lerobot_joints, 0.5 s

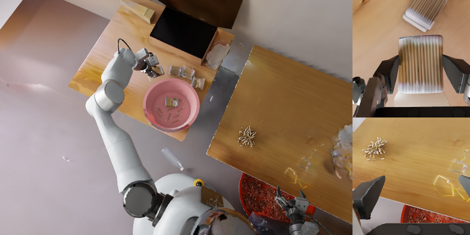R joints -120 72 73 135 24 -29 -34, 291 -338 196, 77 21 -60, 27 -96 0, 98. L joints 152 40 -64 -44 -87 -2 46, 597 504 68, 37 -33 -87, -66 -75 0, 58. Camera 109 138 1314, 22 11 -97, 44 -90 -1
{"right_j1.pos": -120.1, "right_j2.pos": 71.6, "right_j3.pos": 72.7, "right_j4.pos": 135.4, "right_j5.pos": 24.2, "right_j6.pos": -29.1, "right_j7.pos": -34.4, "right_grip.pos": 100, "left_j1.pos": 151.9, "left_j2.pos": 40.2, "left_j3.pos": -63.7, "left_j4.pos": -43.8, "left_j5.pos": -86.5, "left_j6.pos": -1.6, "left_j7.pos": 45.8, "left_grip.pos": 59}

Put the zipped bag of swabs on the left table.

{"right_j1.pos": -120.1, "right_j2.pos": 71.6, "right_j3.pos": 72.7, "right_j4.pos": 135.4, "right_j5.pos": 24.2, "right_j6.pos": -29.1, "right_j7.pos": -34.4, "right_grip.pos": 100, "left_j1.pos": 159.8, "left_j2.pos": 43.7, "left_j3.pos": -65.9, "left_j4.pos": -34.4, "left_j5.pos": -89.8, "left_j6.pos": -3.4, "left_j7.pos": 48.3, "left_grip.pos": 36}
